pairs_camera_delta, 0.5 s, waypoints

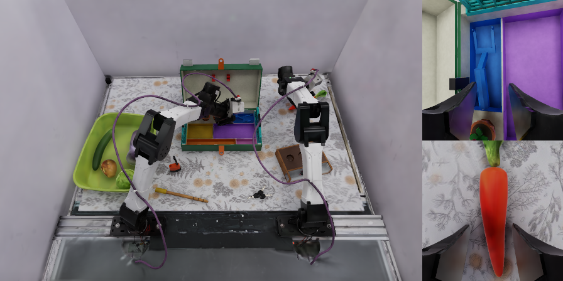R 421 -188 1199, 73 2 68, 40 80 -45, 53. L 92 -102 1120, 80 14 58, 0 97 -23, 43. Camera 972, -3 -51 -86

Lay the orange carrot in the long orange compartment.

R: position x=+0 y=+5 z=+2 rotation rx=-0.9 ry=-0.1 rz=-0.2 grip=-2 | L: position x=+2 y=-16 z=-39 rotation rx=+2.0 ry=+1.1 rz=-0.7 grip=+1
